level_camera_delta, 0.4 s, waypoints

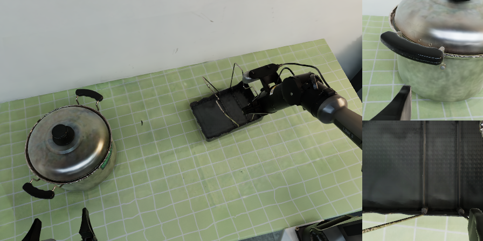R 213 708 401, -17 93 32, 92 4 39, 3. L -266 674 94, -18 33 93, 98 -5 20, 100. Camera 831, 0 89 45, 100 0 0

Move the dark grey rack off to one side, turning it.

R469501461498445506497
